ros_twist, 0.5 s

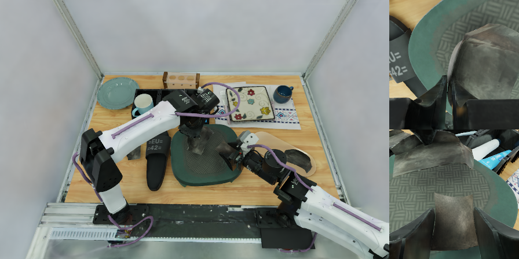R 203 -86 185, 66 73 -18, 75 -66 6, 45. L 266 43 185, 40 -5 -92, -40 -91 -12, 6. Camera -112 13 856, 51 2 -86, 2 -100 -1

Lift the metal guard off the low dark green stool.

right_twist: {linear: {x: 0.052, y: 0.053, z: 0.144}, angular: {x: -0.05, y: 0.15, z: 0.14}}
right_gripper: {position: 0.000}
left_twist: {linear: {x: 0.016, y: -0.021, z: 0.034}, angular: {x: 0.00, y: 0.01, z: -0.32}}
left_gripper: {position: 0.000}
